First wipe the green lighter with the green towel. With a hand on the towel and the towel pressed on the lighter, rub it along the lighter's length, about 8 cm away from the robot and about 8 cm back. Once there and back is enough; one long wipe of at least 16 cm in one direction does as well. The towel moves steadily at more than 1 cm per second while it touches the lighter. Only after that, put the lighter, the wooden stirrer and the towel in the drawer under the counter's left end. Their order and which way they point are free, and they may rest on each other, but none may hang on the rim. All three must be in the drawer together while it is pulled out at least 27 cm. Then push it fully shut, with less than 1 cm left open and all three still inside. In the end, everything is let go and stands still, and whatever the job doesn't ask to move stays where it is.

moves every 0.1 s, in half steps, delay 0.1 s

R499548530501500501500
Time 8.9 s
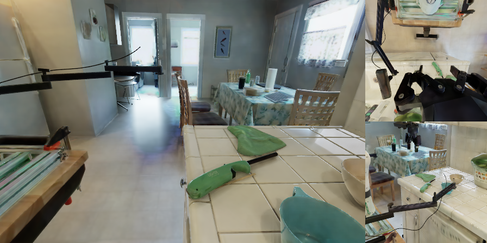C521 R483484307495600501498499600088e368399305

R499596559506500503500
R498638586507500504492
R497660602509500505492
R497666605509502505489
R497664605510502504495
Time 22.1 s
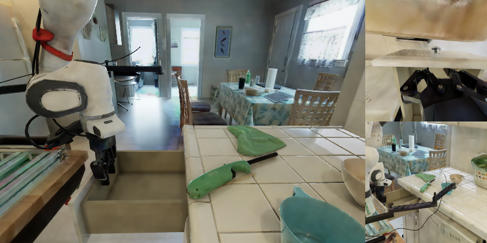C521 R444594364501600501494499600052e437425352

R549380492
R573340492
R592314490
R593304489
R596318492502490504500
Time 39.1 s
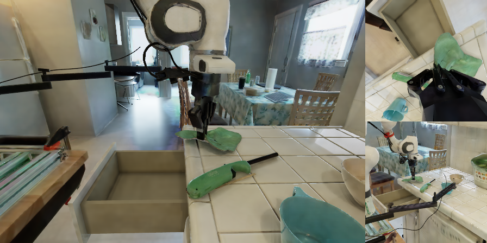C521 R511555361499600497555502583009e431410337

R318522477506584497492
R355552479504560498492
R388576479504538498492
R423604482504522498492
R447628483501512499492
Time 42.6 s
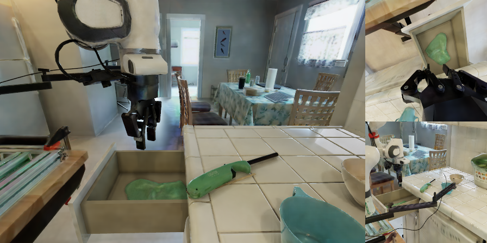C521 R480554349501600499528501596048e415399320

R629460445503406503511
R637466445501408501506
R643474445501408501510
R644480446500408503505
R651494445500420503506
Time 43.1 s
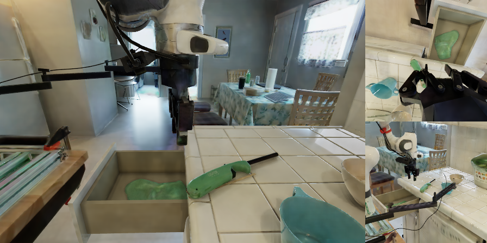C521 R502545338501600500473500596062e419400318

R657508447500434503500
R615516468501456501500
R572522488503472503500
R534522508503484503500
R515514517506490503500
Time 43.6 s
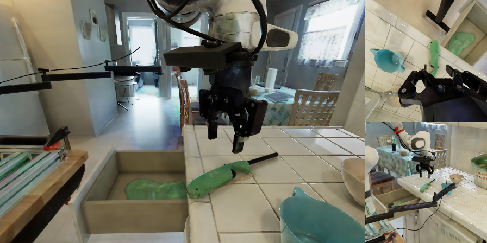C521 R523544328501600498445502583066e430405324

R509506517506492503500
R507502513507494501500
R506500508506496500500
R503502503
hold
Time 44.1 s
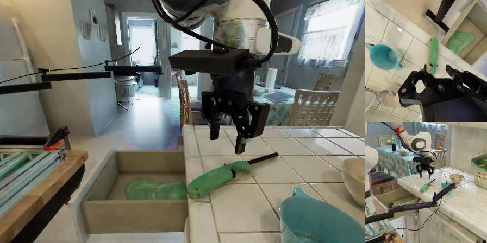C521 R524545330500600500442500582066e432406325

hold
hold
hold
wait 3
R500534500
R501570501500504500500
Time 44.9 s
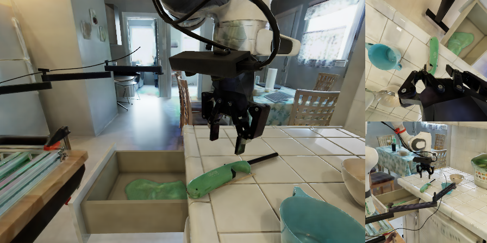C521 R524545330499600500442499581066e433407325

R503586500
R504588496
R508578494
R511566497
R513542498
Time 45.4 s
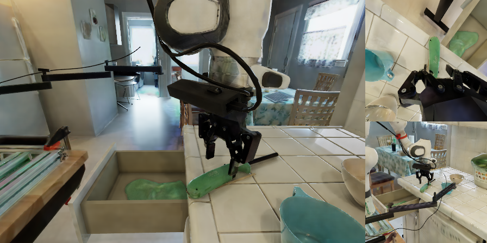C521 R523559331498600500443499582066e439412329

R513522498
R513506498500500497460
R511498500501500496460
R508496500500500497460
R503498500500500497460
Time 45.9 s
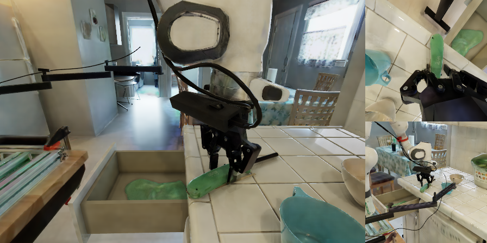C521 R524563331499600500444499583048e442415330

R497500500500500500460
R497500500500500500464
R497500500500500500464
R496500499500500500464
hold
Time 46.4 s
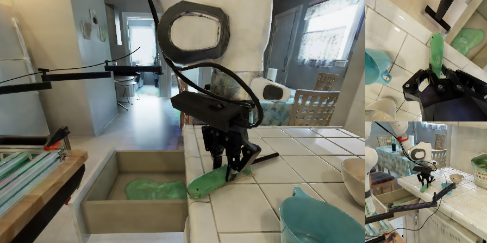C521 R525563331499600500443499582037e442415330

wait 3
R496484499
R494468500
R473434508
R454400517
R430374522
R412358529
R423390521
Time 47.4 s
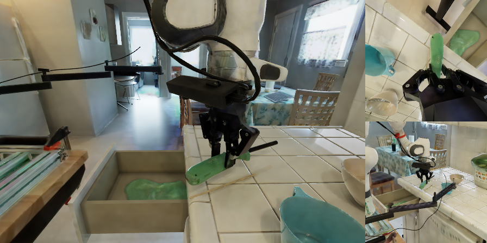C521 R523553333501600500442501582037e436410328

R438426510
R456462497499504504490
R471484490496504504490
R480492489495504506490
R487492493496504504490
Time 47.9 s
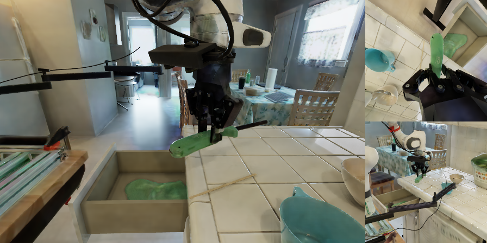C521 R515542335501600502442499582037e425402321

R490490496
R494490500
R497490500
R497494500
hold
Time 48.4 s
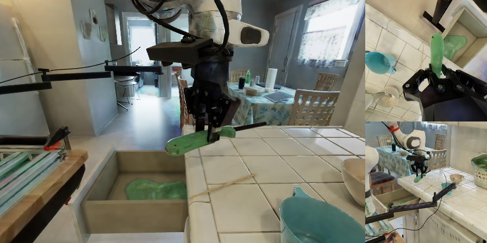C521 R514542335500600500444500583037e424402320

hold
hold
hold
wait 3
R448498526497500503490
R394496551493502507490
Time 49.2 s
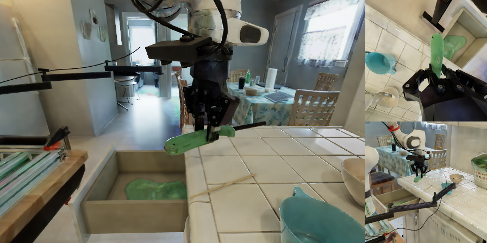C521 R513541335499600500444499583037e423401319

R345492577493504510490
R316486590495506511490
R304480585493506516490
R303478575491504521490
R304478565487504526490
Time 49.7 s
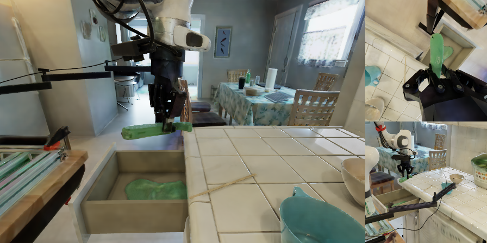C521 R486542348491599493445501583037e413397315

R308480561485504527490
R318490556484502526490
R326498556484504526490
R382544543489504520490
R439586530496506513490
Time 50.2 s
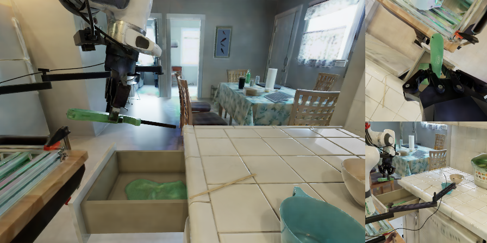C521 R452540358476595482444501583037e405396311

R488626516499506507490
R516656509500506506490
R538662509
R555658511
R584642516
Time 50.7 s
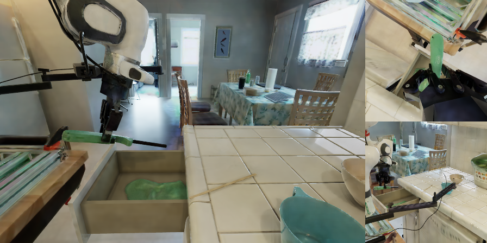C521 R448558360472594482447500585037e413400326

R602628520
R612618521
R617614522
R591622523511500491490
R567632522519500480490
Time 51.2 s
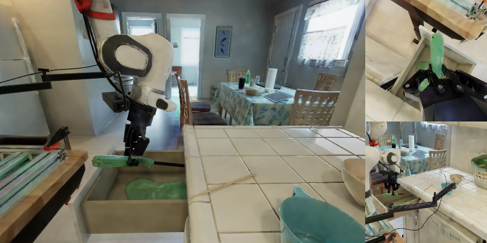C521 R464576360473594481447502585037e429413344

R533640517523498470490
R512640511526498464490
R502624504523500470490
R496606496519500474490
R500572492511500486521
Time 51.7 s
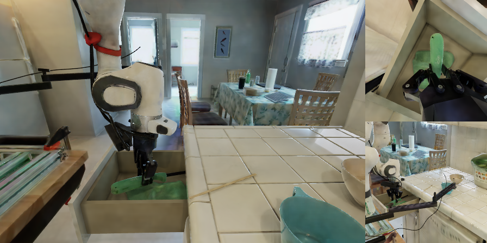C521 R471597363492599494446501584037e441427350

R503544494507502493521
R504524498504502498521
R504514504504500498513
R504512504
R503514500
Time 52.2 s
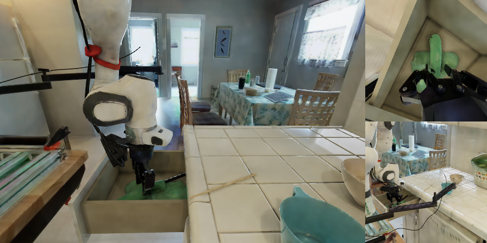C521 R471602363496600497446500584057e448433349

R501514499
R501514499
R501512499
R500508500
hold
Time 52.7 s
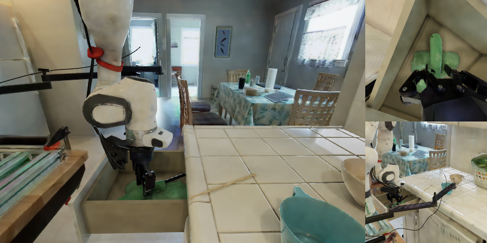C521 R471604363497600498446499584057e449434349

hold
R504440498
R507382496
R507326493
R498284487
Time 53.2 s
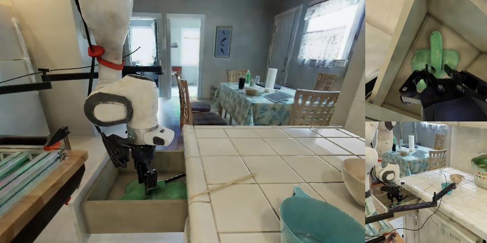C521 R473600363498600499446500584057e446431347

R490266485499500504495
R478264482499502504495
R490296463499504504494
R506330447500508506500
R543384420502512504492
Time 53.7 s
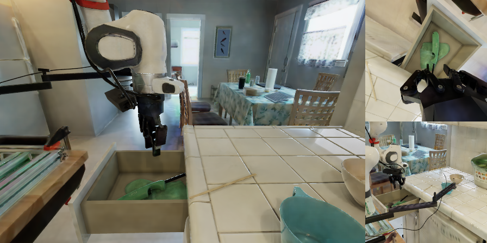C521 R480565363499600499444501583050e425407335

R576426399500514503494
R606460385499514501490
R627480380497510503494
R641490383497510503490
R650496388497510503494
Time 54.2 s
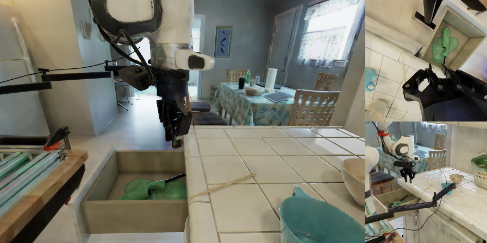C521 R499552345501600502452499587036e423402323

R651510392496508504493
R654520395496508504500
R607522428496504507500
R563522460496502507500
R524516492499500507500
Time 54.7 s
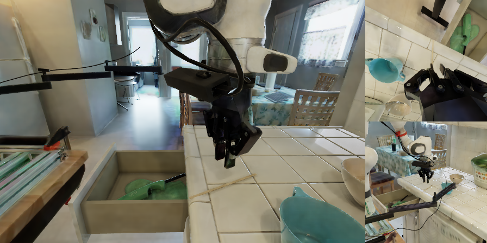C521 R525552325503600501456500590028e435408324

R502508510500500506500
R493500510500500506500
R493496504
R494494500
R496496499
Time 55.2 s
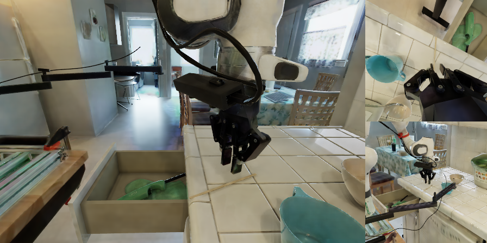C521 R527554326501600500455500590028e439411325

R496496496
R497498494
R497498494
R498498496
R497498497
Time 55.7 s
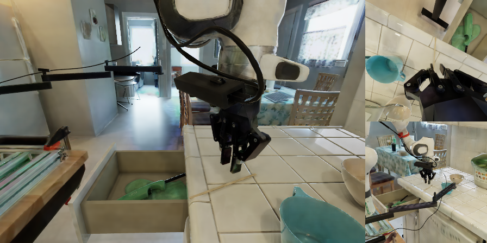C521 R526554326500600501456499590028e439411325

hold
hold
hold
hold
hold
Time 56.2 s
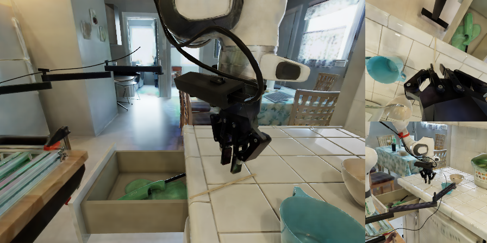C521 R526554325500600500456499590028e439411325

hold
hold
hold
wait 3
R497504500
R499510501
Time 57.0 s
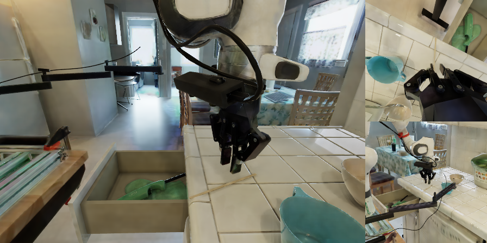C521 R526554325500600500456500590028e438410325

R500516500
R501516501
R504522501
R506526503
R507530504
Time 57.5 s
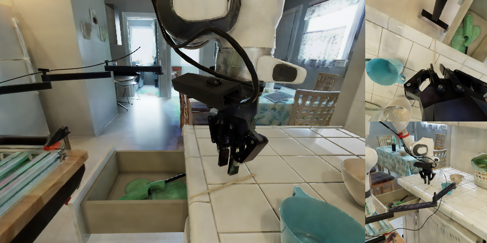C521 R525554325499600500456500590028e438411325

R510530504
R513534504501502496500
R516538504
R516540504
R514538505
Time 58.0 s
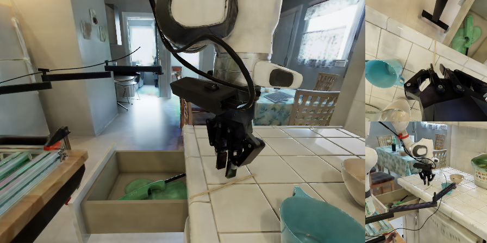C521 R524557325498600499456500590028e439411326

R516538504
R516538504
R517538502
R518538504
R518538504
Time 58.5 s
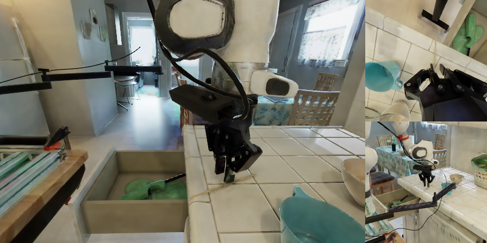C521 R524560325498600499457501590028e441413327

R518538504
R520538505
R520538505
R521540504
R521540504
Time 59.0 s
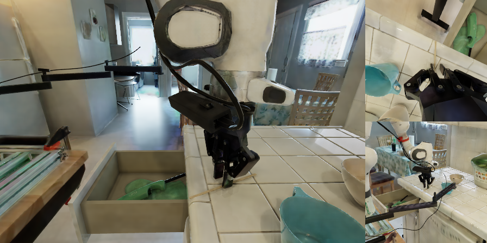C521 R523563325498600498457501590028e442414327

R523540502
R524540504
R524538504
R500500500500500500500
hold
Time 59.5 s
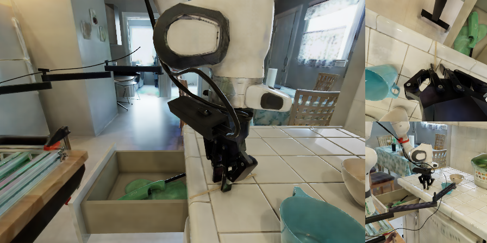C521 R523565325498600498458501591028e444415328

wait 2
R500502500500500500472
R500502500500500500472
R500502500500500500475
R499504499500500500485
R499504499500500500494
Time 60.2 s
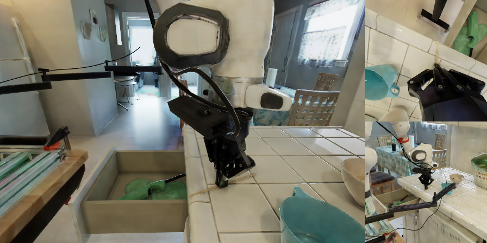C521 R523565325498600498458501591005e443415328

hold
hold
R492466506
R483428515
R443422548
R405424583503498500497
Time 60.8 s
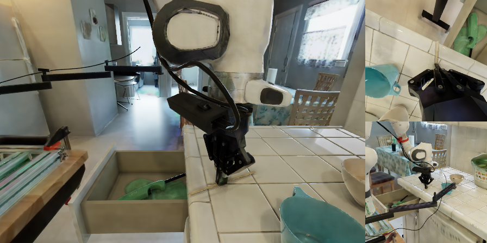C521 R522562325498600497458502591004e441413328

R366448613506496500497
R342468626506494500497
R338480628504494498497
R341484628504494496497
R345486629504494493497
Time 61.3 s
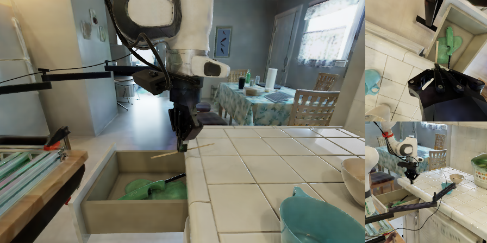C521 R498555346497600498455501589004e425404326

R348484629505494494497
R365502617505494494497
R381520605505496494497
R420568576505498494497
R451612552504500496497
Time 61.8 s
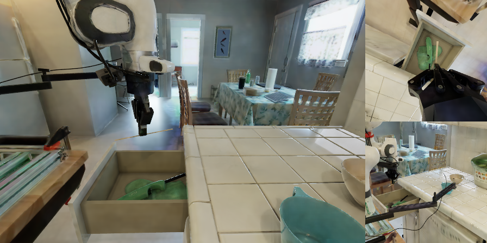C521 R471556368498600499451500587004e416401328

R482660527
R503700511
R518712504
R524714506
R526682513
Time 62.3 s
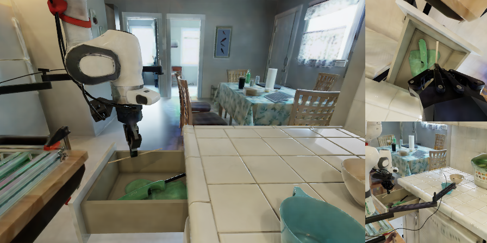C521 R463580371500600499451500587004e428413344

R522650518
R519600521503498500514
R518558522504498498513
R518530519504498498511
R516514518
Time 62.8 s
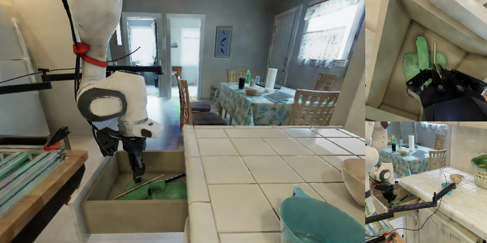C521 R464601371499600498451501587016e442432354

R515510514
R512510511
R509512508
R507512504
R504510501
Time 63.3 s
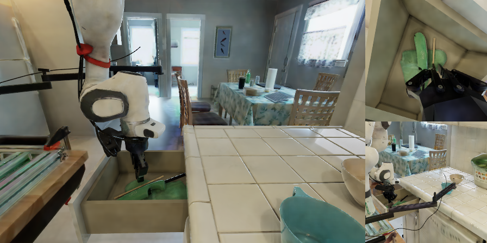C521 R466601373499600500451500587017e443433354

R500506500
hold
R495444509
R491388516
R484336523
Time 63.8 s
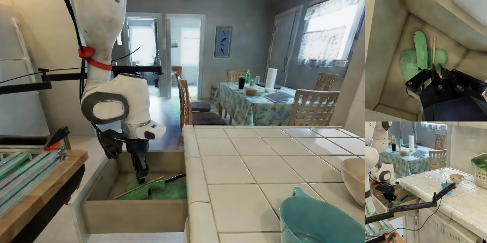C521 R467602374500600500451500587017e442432354

R471298522
R440306520497510506500
R410328517496522510500
R372378516493538519492
R352422514491552527492
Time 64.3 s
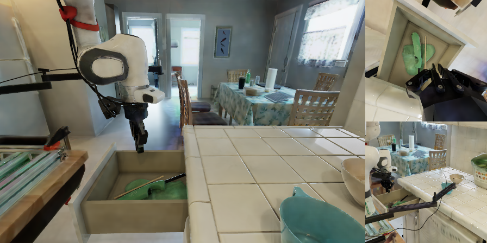C521 R464576382499600501453499588015e424413348

R341456517490560529489
R338476520488564530495
R340496533488556530493
R341508546490548531500
R388506532491534524500
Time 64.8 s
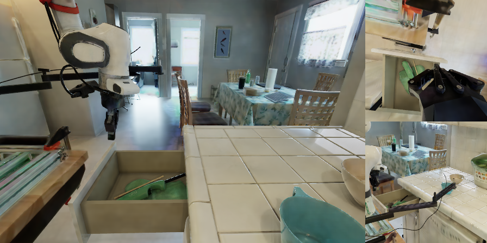C521 R437571389482598500484497599002e414407344

R437504517492522514500
R475502504493514507500
R489498497495510506500
R490496496495508506500
R490496496495506506500
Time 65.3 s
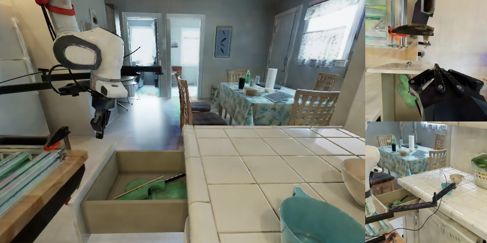C521 R426572393476597500493498600000e412408346

R494496497496506504500
R498496496
R501496496
R501498496
hold
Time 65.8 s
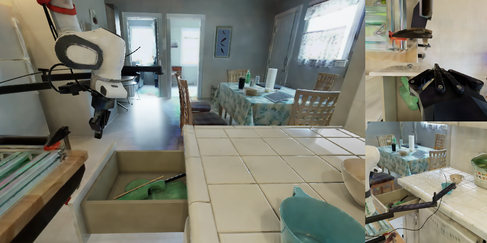C521 R426571393473596499497500600000e412408346

hold
hold
hold
hold
hold
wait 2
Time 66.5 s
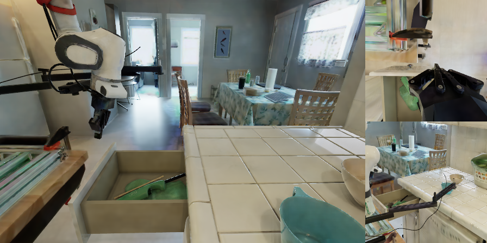C521 R425572392473596499496500600000e412408346

hold
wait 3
R501530499
R504562498
R511586500500500497500
R518604504
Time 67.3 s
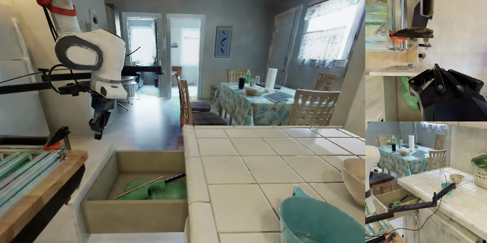C521 R426573392474596499496501600000e413409348

R534590508503498494500
R546570510503498491500
R554550513504500490500
R558534514505500489500
R582530512505498480500
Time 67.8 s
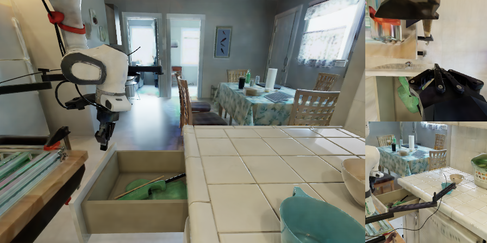C521 R430583391477597497497502600000e418416355

R609530510506498470500
R635536509505496460500
R649540508503496453500
R656550507500496445500
R657560505498496441500
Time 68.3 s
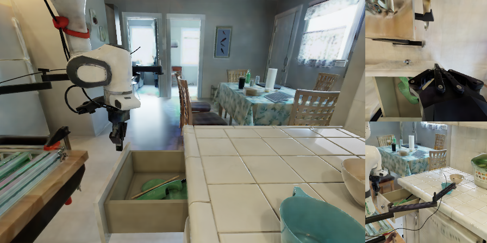C521 R446584392494600500496500600000e417419358

R657568503495496438500
R657572500492496435500
R660574500492496432500
R664572498494496431500
R663568497494496434500
